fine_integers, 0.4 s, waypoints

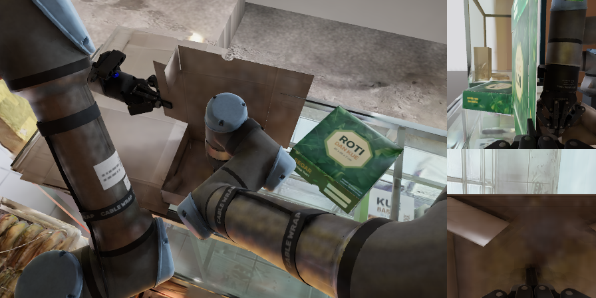R 387 140 16, 9 8 -99, -99 -6 -10, 1. L 470 308 135, -10 -100 -1, -100 10 0, 2. Camera 5 -2 811, 49 17 -86, 32 -95 0
38707,13970,1641,-21996,20688,-185,75,47031,30755,13513,11430,-12618,11353,166

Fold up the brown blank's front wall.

38584,13794,1521,-22059,20735,-219,0,46338,30587,13738,10942,-13228,11434,0
